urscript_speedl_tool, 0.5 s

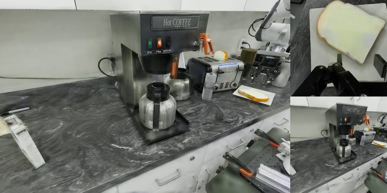R 684 355 782, -39 86 -33, -64 1 77, 58. Camera 424, -1 48 88, 100 2 0

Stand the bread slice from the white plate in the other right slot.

speedl(in_tool([0.011, -0.015, 0.053, -0.03, 0.01, 0.06]), a=5)
rq_move(86)
